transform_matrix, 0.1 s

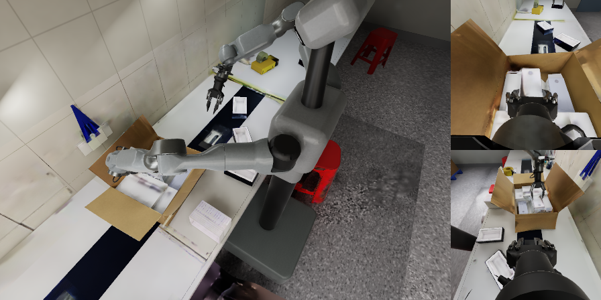R 498 -75 266, 0 56 -83, 100 0 0, 41. L 587 308 130, 6 -58 -81, -99 -11 0, 82. Camera -89 692 1163, 33 -51 -79, -84 -54 0
right matrix: -0.001 1.000 -0.004 0.498 0.830 0.003 0.557 -0.075 0.557 -0.003 -0.830 0.266; gripper: 0.041
left matrix: 0.093 -0.994 0.062 0.587 -0.808 -0.112 -0.578 0.308 0.582 0.004 -0.813 0.130; gripper: 0.082

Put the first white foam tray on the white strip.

right matrix: 0.000 1.000 -0.003 0.498 0.830 0.002 0.558 -0.075 0.558 -0.002 -0.830 0.266; gripper: 0.040
left matrix: 0.094 -0.994 0.058 0.586 -0.809 -0.110 -0.578 0.309 0.581 0.007 -0.814 0.134; gripper: 0.083
